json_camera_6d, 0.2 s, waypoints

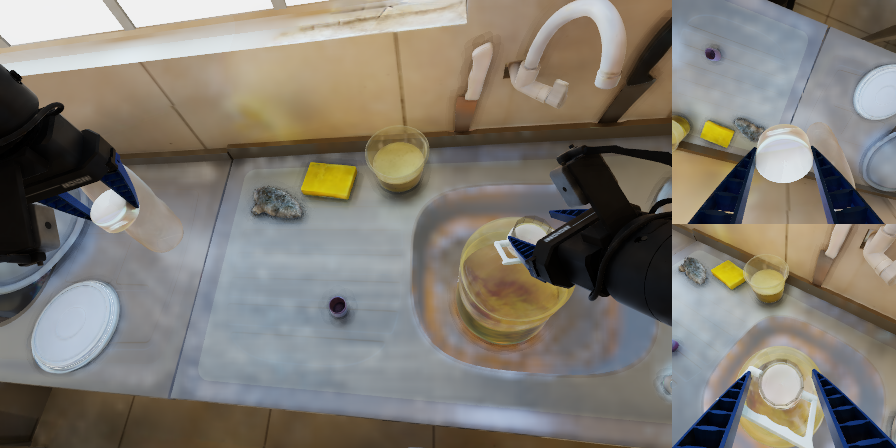R 257 7 524, -18 -20 96, 86 -51 5, 61. L -280 -22 509, 21 47 86, -95 31 7, 52. Camera 706, -21 -47 -86
{"right": {"position": [0.257, 0.007, 0.524], "rotation": [-0.482, -0.837, -0.259, 0.858, -0.511, 0.055], "gripper": 0.061}, "left": {"position": [-0.280, -0.022, 0.509], "rotation": [0.236, 0.827, -0.510, -0.948, 0.312, 0.066], "gripper": 0.052}}

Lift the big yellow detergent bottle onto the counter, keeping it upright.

{"right": {"position": [0.258, 0.009, 0.528], "rotation": [-0.481, -0.838, -0.258, 0.857, -0.511, 0.061], "gripper": 0.060}, "left": {"position": [-0.280, -0.022, 0.509], "rotation": [0.237, 0.826, -0.511, -0.948, 0.313, 0.066], "gripper": 0.011}}
